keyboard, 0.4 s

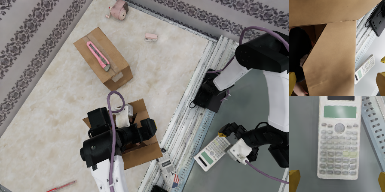R 343 691 -62, -33 90 -27, -64 -1 77, 92. L -25 594 2, 51 83 24, 80 -56 22, 92. Camera 767, -2 98 21, 100 2 0

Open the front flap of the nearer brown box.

L> d14 f1 w7
